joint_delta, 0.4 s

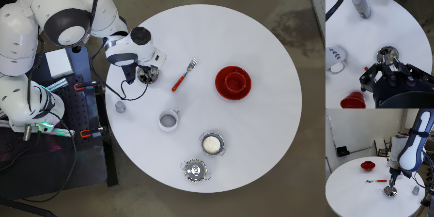R joints 24 32 -4 -143 18 175 -10, 425 127 81, 0 0 -100, -22 98 0, 34. Camera 399 -397 1415, 5 25 -97, 98 -19 0

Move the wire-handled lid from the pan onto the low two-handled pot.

R509511495513499498520499
